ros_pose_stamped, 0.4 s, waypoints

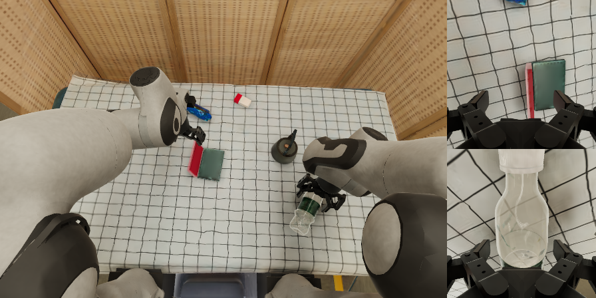R 295 -322 34, -36 22 -91, -51 -86 0, 85. L 475 110 118, -3 -17 -99, -20 -96 17, 85. Camera 140 -12 874, 38 0 -93, 3 -100 1
right_pose: {position: {x: 0.2952, y: -0.3217, z: 0.0343}, orientation: {x: -0.941, y: 0.260, z: 0.210, w: 0.057}}
right_gripper: {position: 0.0849}
left_pose: {position: {x: 0.4746, y: 0.1102, z: 0.1181}, orientation: {x: 0.991, y: -0.103, z: -0.007, w: 0.085}}
left_gripper: {position: 0.0849}

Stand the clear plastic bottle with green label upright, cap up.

right_pose: {position: {x: 0.2987, y: -0.3223, z: 0.0349}, orientation: {x: -0.941, y: 0.260, z: 0.209, w: 0.057}}
left_pose: {position: {x: 0.4747, y: 0.1103, z: 0.1181}, orientation: {x: 0.991, y: -0.103, z: -0.007, w: 0.085}}
left_gripper: {position: 0.0850}
